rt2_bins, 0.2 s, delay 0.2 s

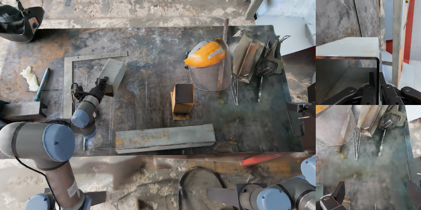R 367 -567 423, 48 -1 -88, -3 -100 0, 88. L 636 266 144, 88 -24 -40, 39 -11 92, 7. Camera 81 -9 1226, 34 -1 -94, -2 -100 0

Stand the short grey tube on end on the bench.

0 128 128 128 128 128 128 0 128 124 145 133 147 129 254
